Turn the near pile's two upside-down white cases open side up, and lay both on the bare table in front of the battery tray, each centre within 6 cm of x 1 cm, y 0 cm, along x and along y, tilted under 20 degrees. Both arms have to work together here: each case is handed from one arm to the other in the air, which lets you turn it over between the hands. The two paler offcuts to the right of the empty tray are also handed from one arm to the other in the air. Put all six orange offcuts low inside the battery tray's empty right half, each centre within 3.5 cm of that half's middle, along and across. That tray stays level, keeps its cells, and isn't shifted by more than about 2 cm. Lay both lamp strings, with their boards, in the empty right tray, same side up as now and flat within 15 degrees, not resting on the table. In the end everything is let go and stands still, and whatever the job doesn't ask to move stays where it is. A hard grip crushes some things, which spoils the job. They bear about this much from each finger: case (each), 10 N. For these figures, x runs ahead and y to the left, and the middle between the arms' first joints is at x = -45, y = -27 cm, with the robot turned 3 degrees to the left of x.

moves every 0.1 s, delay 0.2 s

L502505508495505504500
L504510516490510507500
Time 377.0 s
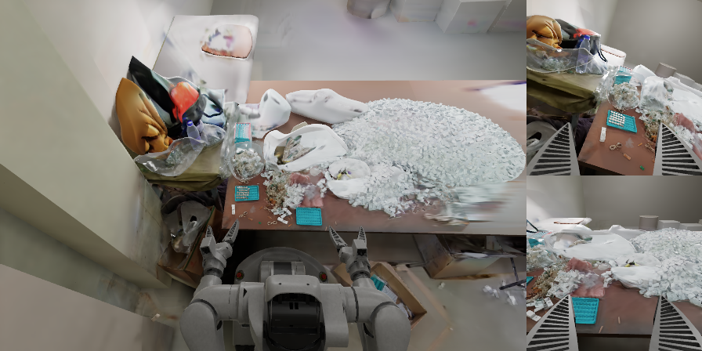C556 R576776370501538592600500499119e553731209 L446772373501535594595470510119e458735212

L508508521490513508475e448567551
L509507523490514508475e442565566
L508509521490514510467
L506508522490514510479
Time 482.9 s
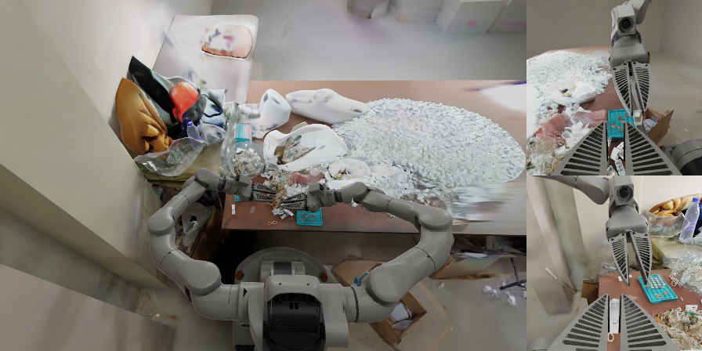C556 R511782401407537507508504600015e626710329 L504782409594535497494507400024e406710343

R505501496501499506500 L507505489498499494500
R505502496501499505500 L505504492498499495500
R505498498501498506500 L507501493498499494500
R505501497500498506500 L507503491498500494500
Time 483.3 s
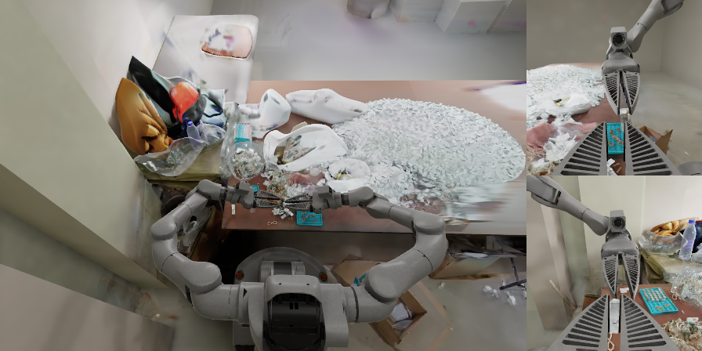C556 R514779401404526506506501600015e625717327 L507782404597524497496503400024e406717341

R504502497500498505500 L505503492498500495500
R503503497501499504500 L504503494499500496500
R503502497501499503500 L504503494499500497500
R503502497500499503500 L504502495499499497500
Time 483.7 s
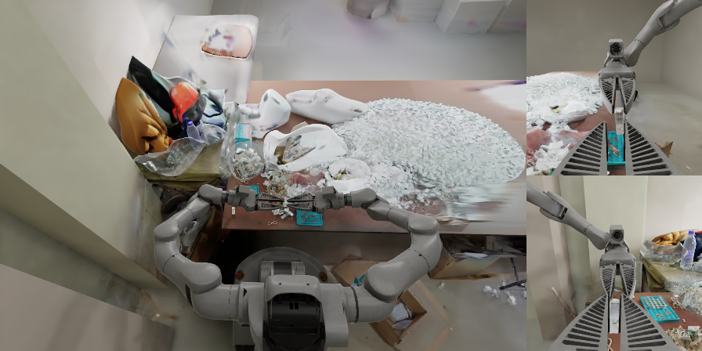C556 R516778401402518504504500600015e623721328 L510783402598517496496501400024e407720341

R503501498500499503500 L504502495499499497500
R502502497500499503500 L503501495499500497500
R501502498 L502501497
R500503498 L501502499
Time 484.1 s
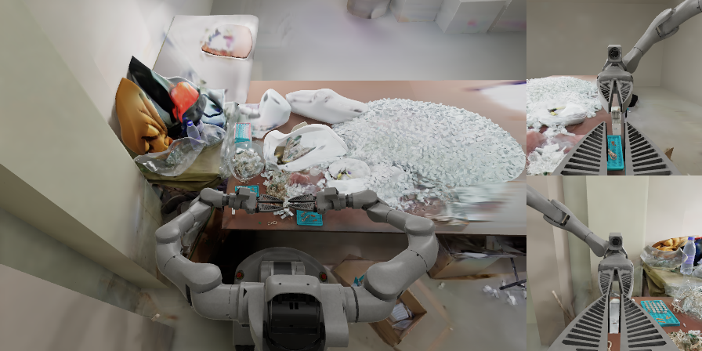C556 R517778400401514503503500600015e622724328 L511783400599513497497500400024e408722340

R500502498
R500501499
R500501499
hold
hold
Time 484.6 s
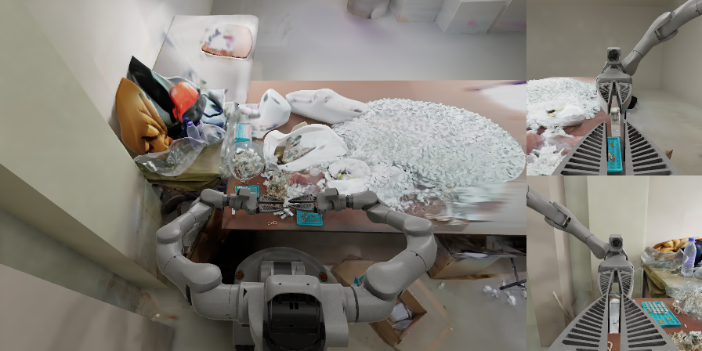C556 R517778400401513503503500600015e621725328 L511783400599513497497500400024e409723341

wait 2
L504501500
L508502500
L510502499
L509503497
L506504496
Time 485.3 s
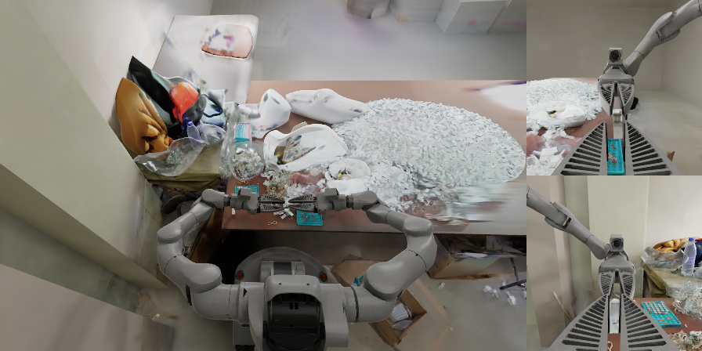C556 R517778400401513503503500600015e621725328 L513783401599512498498500400024e409723341

L505505496
L506505497
L507505496
L507505496
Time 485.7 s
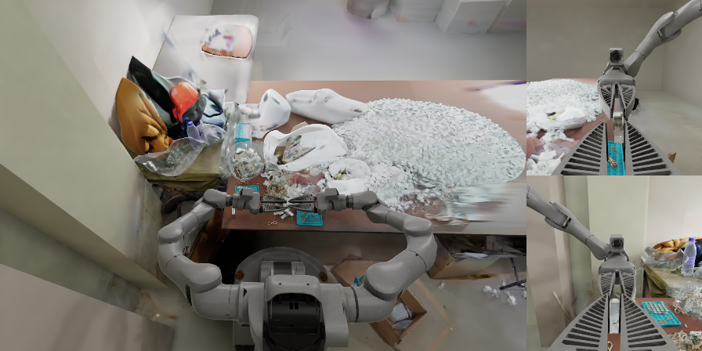C556 R517778400401513503503500600015e621725328 L515783401599511497497500400024e410724341

L505505496
L503504497
L502504497
L501504497
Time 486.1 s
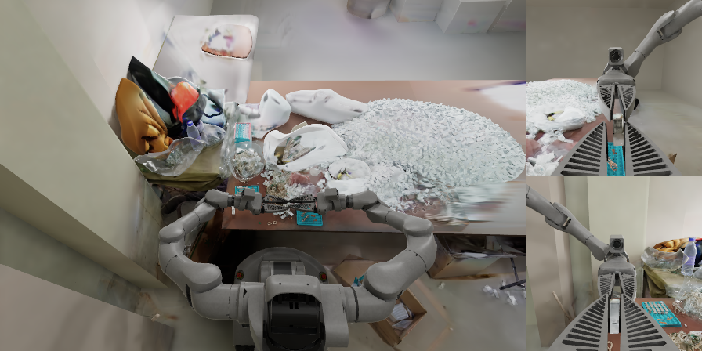C556 R517778400401513503503500600015e621725328 L517783400599511497497500400024e410724342

L501504497
L501504497
L500502498
hold
hold
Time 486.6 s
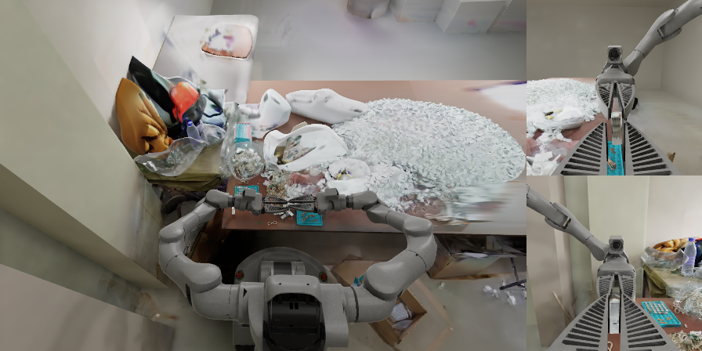C556 R517778400401513503503500600015e621725328 L517784400599512497497500400024e410724342

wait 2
L500500500500500500490
L500500500500500500490
L500500500500500500495
hold
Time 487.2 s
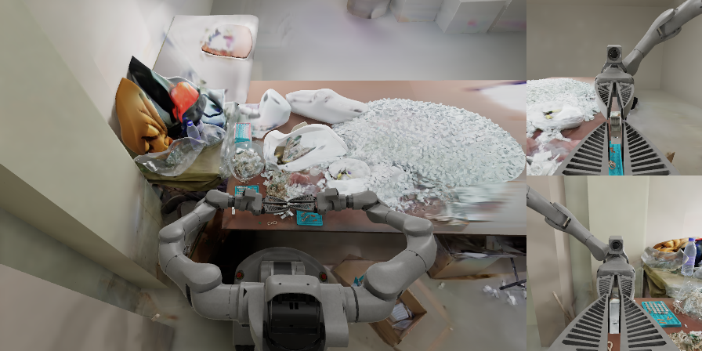C556 R517778400401513503503500600015e621725328 L517784399599512497497500400015e410724342

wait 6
R500501500500500500510
R500501500500500500510
R500500500500500500507
hold
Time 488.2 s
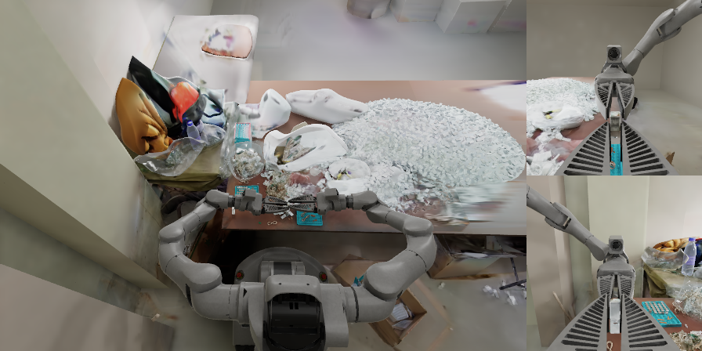C556 R517779400401513503503500600023e621725328 L517784399599512497497500400015e410724342

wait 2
R508498500500500498500 L494499500
R516498500500500496500 L487499501
R520499499500500493500 L477500501500499507500
R521499498500500492500 L472501502500498514500
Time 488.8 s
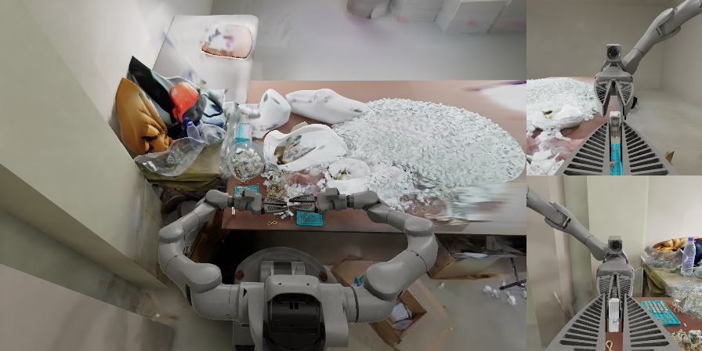C556 R520778400401515503503500600023e623723327 L515785399599513496496499400015e408721341

R519499502499501490500 L468502501500499518500
R517501504498502487500 L467503502501499519500
R508505507496504486500 L468504502501499520500
R501509509494506487500 L468505502500499520500
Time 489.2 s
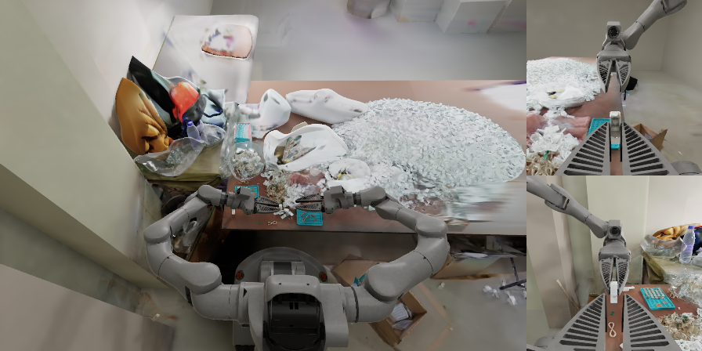C556 R527779399404529503504502600023e627716324 L504787399593536497498499400015e400711336

R498513506493506487500 L469505502500499519500
R498515505493506487500 L470506501500499519500
R498515505492506487500 L470507501500499519500
R498515505492506486500 L471507501501500519500
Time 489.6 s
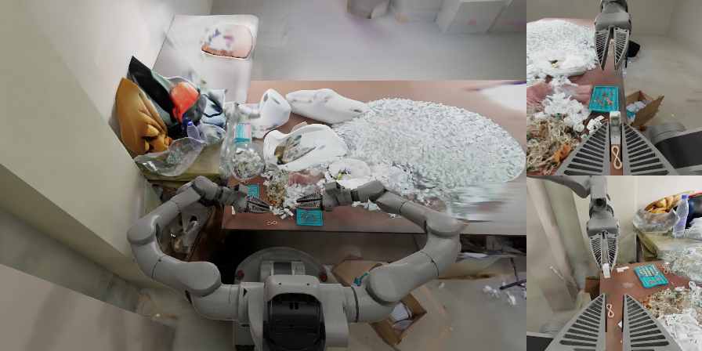C556 R526784402412546508514511598023e629708324 L491791398580560498499498400015e394699332

R497515505492506486500e496491509 L471509501501500520500
R497514504492506487500e494493512 L472509499500499520500
R497518501492506487500 L472509499500499519500e501493500
R497518502492506487500 L472509499500500519500e503495504
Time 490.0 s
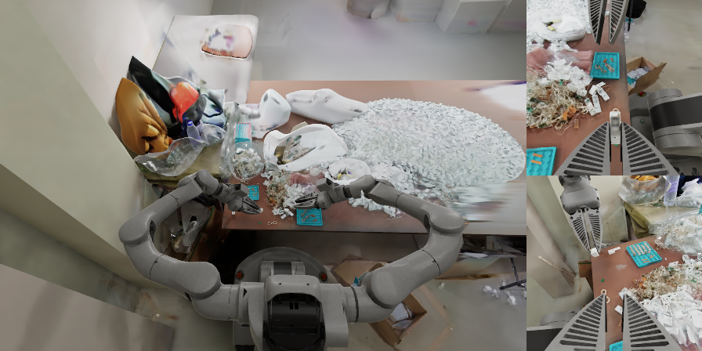C556 R526790405423563509526518595023e628703328 L479796398559580499501498400015e393692330

R496515504492505487500 L473514496499500519500
R497514504492505487500 L475513496499500519500
R498515505493506486500 L475512498499500519500
R498516505493506486500 L476512499500500519500
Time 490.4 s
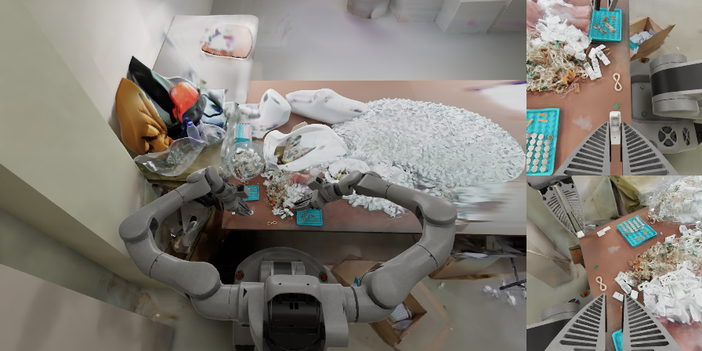C556 R524797406436576506538524589023e622699336 L467802398535594499502499400015e395689333

R497515505493505486500 L477513499500500519500
R497516505492505487500 L478513499500500519500
R497516504492505487500e464503526 L478514499500500519500
R498518503492506486500 L479515499500500519500
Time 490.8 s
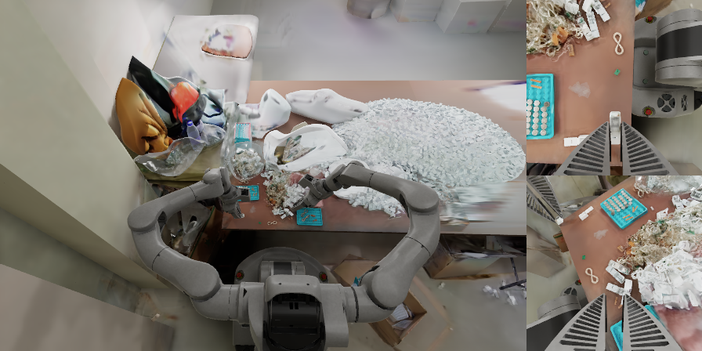C556 R524803408451587502550526582023e611697347 L455808398508600499503499400015e402688341

R499514499495503491500 L489509500500500511500e523492519
R499512500496502493500 L492508501500500510500e524492518
R500511502495504492500 L489508504500500512500
R498511501495504492500 L490510502500500512500
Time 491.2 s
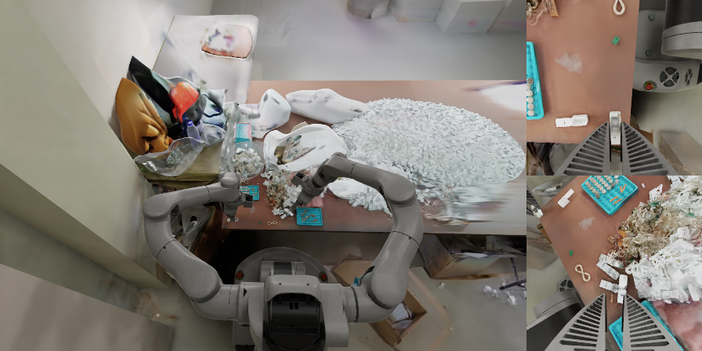C556 R523808409464593497559525577023e598697354 L448814397487599499504499400015e411687349

R498507500497502495500 L495506501500500506500
R499508500497502495500 L498507499500500503500
R499509501496503493500 L496510499e510498506
R497509500496502493500 L497511498499500502500e511498506
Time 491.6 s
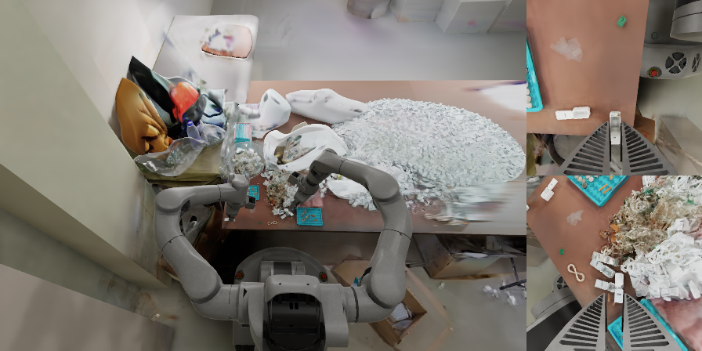C556 R523811410472596494565524573023e589699358 L445816398477597499504500400015e418687354

R498508499497502495500 L501505502
R501508499498502496500 L502505500
R503506499498501497500 L501507498
R503504498 L501507498
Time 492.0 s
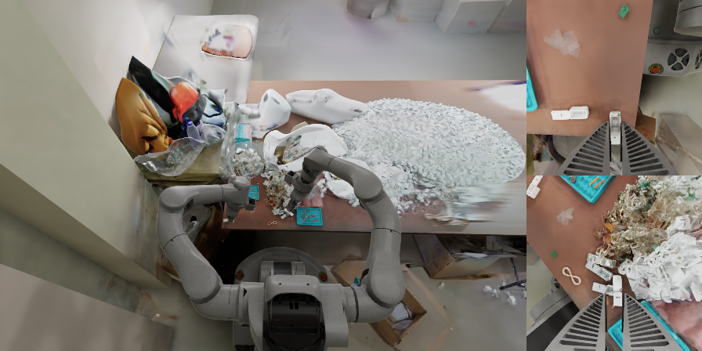C556 R521813411478597491569522569023e580701360 L444819398474597499504500400015e421687355

R504503500e499493501 L502508498e506501503
R505503500e500492501 L502508499e506500503
R499497505 L502503500
R500498504 L502501499
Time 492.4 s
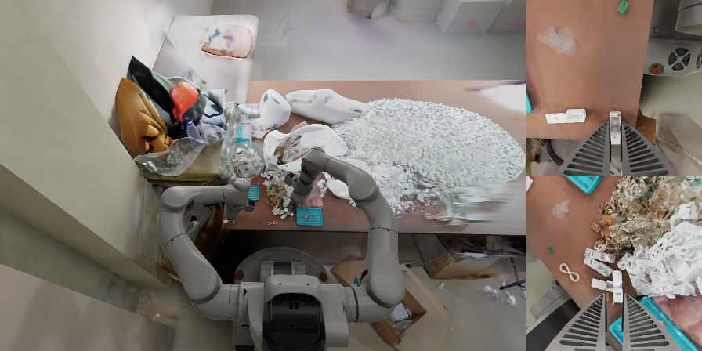C556 R522814409479597489569523569023e578701361 L444822398474597499504500400015e422687355

R503500502 L502501498
R502500501 L502501498
L502501498
L502501498
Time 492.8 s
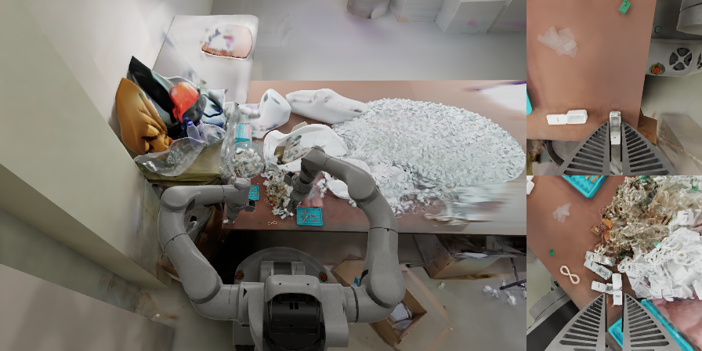C556 R522814410480597490569522569023e577700361 L444822398474597499504500400015e422687356

hold
hold
hold
hold
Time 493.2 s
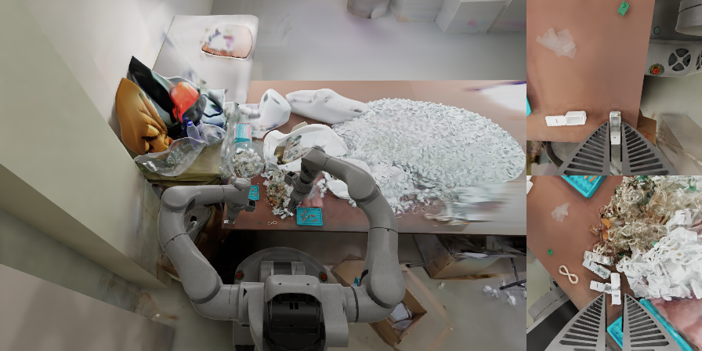C556 R522814410480597490569522569023e577700361 L444822397475597499504500400017e422687356

L500500499500500501511
L500500499500500501511
L499500500500500501506
hold
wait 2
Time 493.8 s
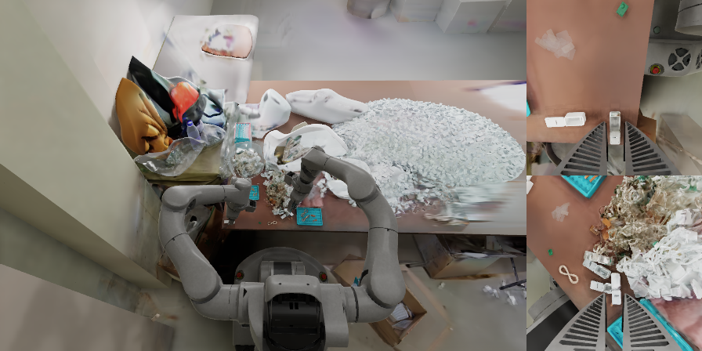C556 R522814410480597490569522569023e577700361 L444822397474597499503500400024e423687356

L502492500
L504484500
L504473501
L503466501
L502477502
L501491502
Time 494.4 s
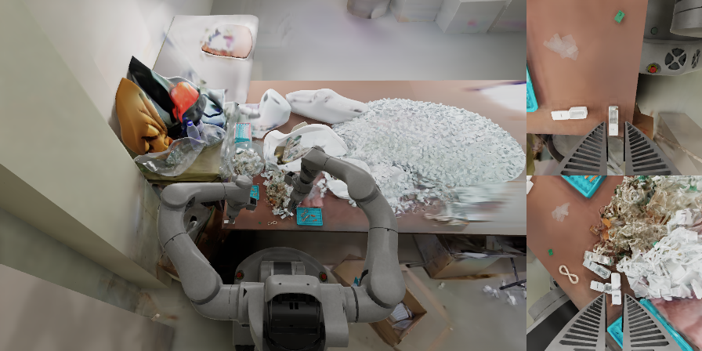C556 R522814410480597490569522569023e577700361 L445813397474596498504499400024e423683355

hold
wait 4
R499502501
R498503503500499500500
R498505503
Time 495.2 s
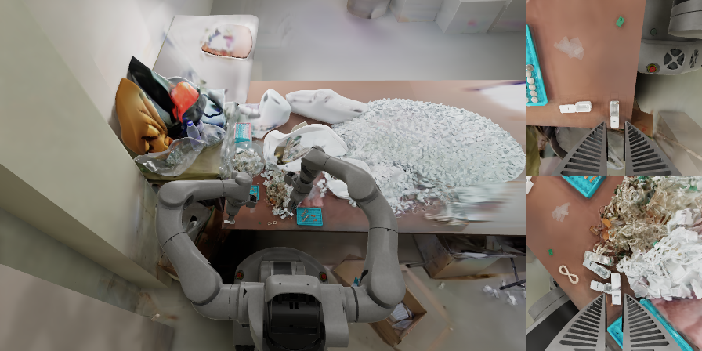C556 R522814410479597490569522569023e577700361 L446811397474596499503500400024e422680355

R500505502
R500505501
R500506502501499499500
R499507503
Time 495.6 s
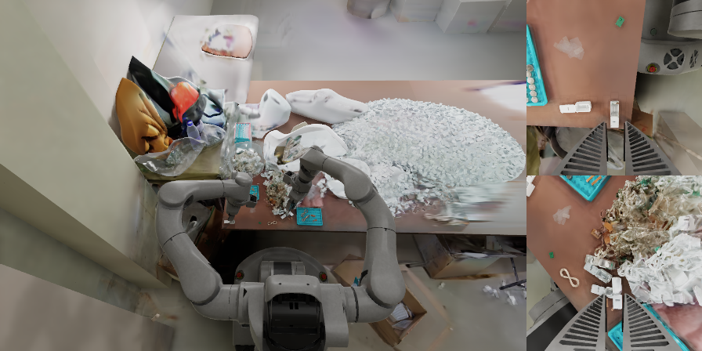C556 R521814411479597489568522569023e575701361 L446811397474596499503500400024e422680355

R501505502
R501506500
R501507500e496499500
R501507500e495499500
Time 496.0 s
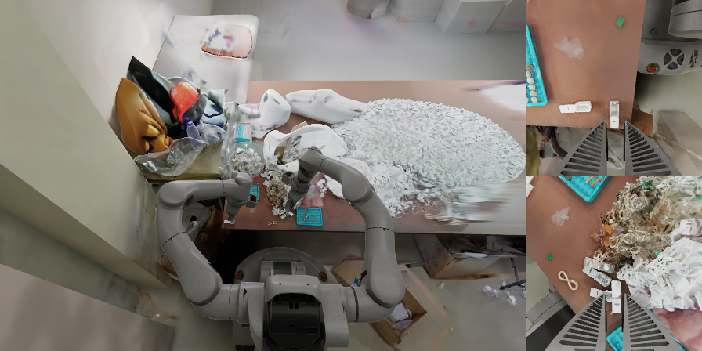C556 R520816412479597490568522570023e574702361 L446811397474596499503500400024e422680355

R497503502
R498504501
R500506500
R500507498
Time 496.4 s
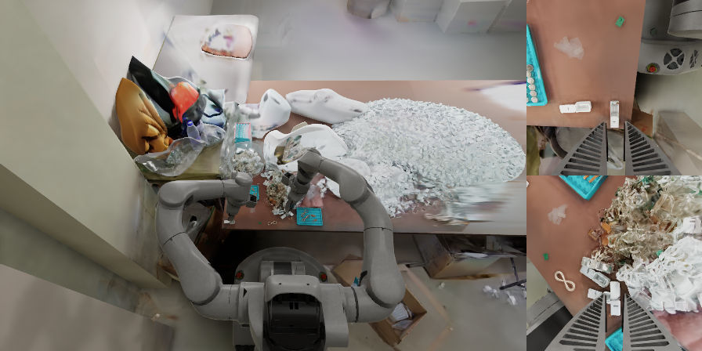C556 R520818412480597490568521570023e573702361 L446811397474596499503500400024e422680355

R500508498
R500507499
R500500500
R500500500
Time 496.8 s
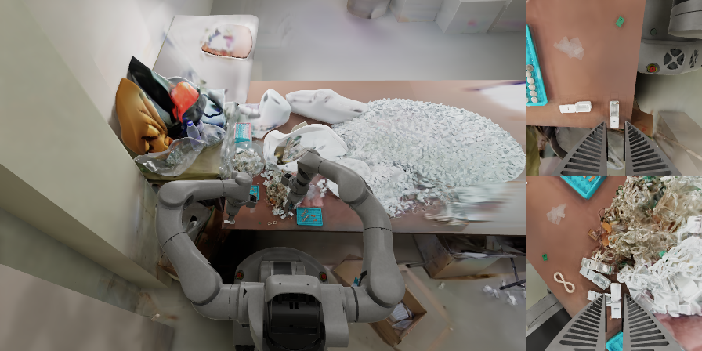C556 R519819412479597490568522570023e572703361 L446811397474596499503500400024e422680355

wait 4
R502501499500500500495
R504501498500500500495
R503502498
R499501500
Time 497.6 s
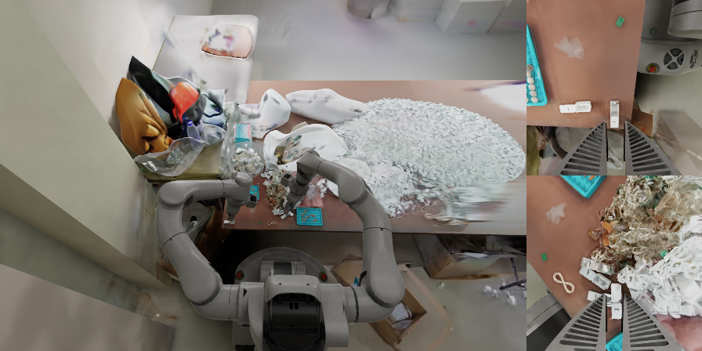C556 R520820411480598490568521570019e572703361 L446811397474596499503500400024e422680355

R497500501
R497500501
R497500501
R498500501
R498500501
R498500501
R498500500
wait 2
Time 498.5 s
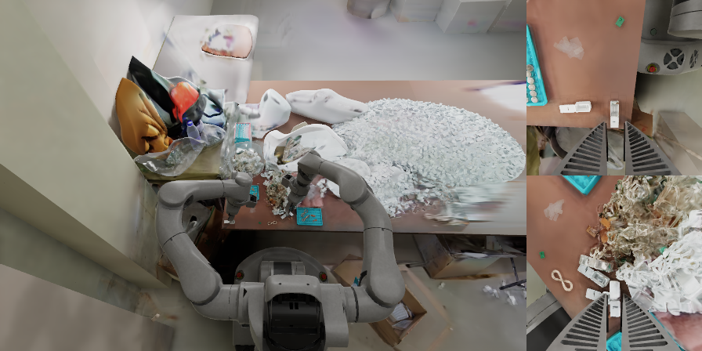C556 R520820411480597490568521570019e573703361 L446811397474596499503500400024e422680355

hold
hold
R500500500500500500494
R500500500500500500494
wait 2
